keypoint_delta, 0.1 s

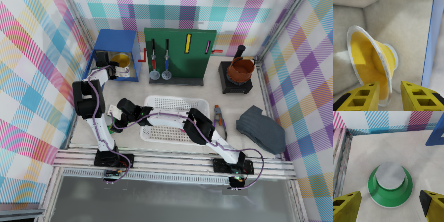R -275 853 387, -80 59 13, 15 0 99, 76. L -298 843 722, 11 70 71, -10 72 -69, 26. Camera 944, 0 89 46, 100 0 0

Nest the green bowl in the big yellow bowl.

R485511503503502505501502496 L500500500500503497500497503
